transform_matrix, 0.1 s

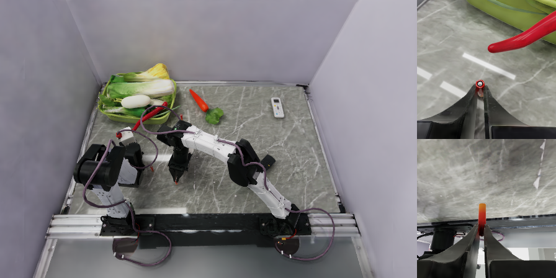R 178 123 64, -23 10 -97, -27 -96 -4, 9. L 347 353 36, 86 45 -26, 46 -89 0, 9. Camera -181 20 953, 52 -3 -85, -1 -100 2
right matrix: 0.937 -0.266 -0.227 0.178 -0.250 -0.963 0.098 0.123 -0.245 -0.035 -0.969 0.064; gripper: 0.009
left matrix: 0.229 0.464 0.856 0.347 0.123 -0.886 0.448 0.353 0.966 0.003 -0.260 0.036; gripper: 0.009

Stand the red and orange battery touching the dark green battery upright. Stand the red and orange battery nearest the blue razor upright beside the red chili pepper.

right matrix: 0.933 -0.266 -0.243 0.172 -0.256 -0.964 0.075 0.123 -0.254 -0.008 -0.967 0.046; gripper: 0.000
left matrix: 0.213 0.468 0.857 0.347 0.109 -0.884 0.455 0.352 0.971 -0.003 -0.239 0.040; gripper: 0.000
